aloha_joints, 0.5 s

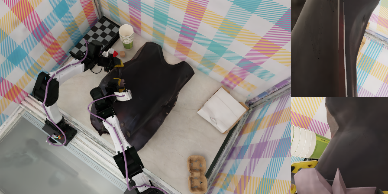R joints 61 116 94 -14 49 89, 369 106 221, 91 10 -39, -28 -53 -80, 49. L joints 0 108 76 -12 50 -73, 473 181 174, 46 -76 -45, 52 -18 83, 9. Camera 110 -223 1293, 24 16 -96, 55 -83 0
[0.009, 1.882, 1.328, -0.218, 0.877, -1.280, 0.10, 1.071, 2.032, 1.649, -0.242, 0.848, 1.554, 0.53]

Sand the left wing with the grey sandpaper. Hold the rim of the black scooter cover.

[0.009, 1.882, 1.328, -0.220, 0.874, -1.279, 0.00, 1.055, 2.040, 1.434, -0.257, 0.806, 1.618, 0.07]
